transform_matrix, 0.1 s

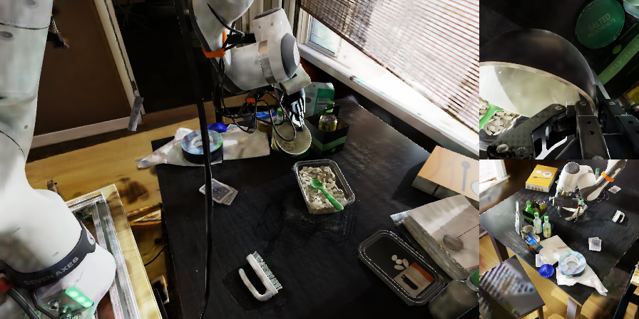R 673 104 165, 32 -14 -94, 82 54 19, 9. Camera 163 -396 631, 38 66 -65, 85 -52 -2
matrix: -0.483 0.817 0.315 0.673 0.827 0.544 -0.143 0.104 -0.288 0.192 -0.938 0.165; gripper: 0.009

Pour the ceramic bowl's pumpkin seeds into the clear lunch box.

matrix: -0.384 0.896 0.222 0.691 0.918 0.396 -0.010 0.078 -0.097 0.200 -0.975 0.157; gripper: 0.000
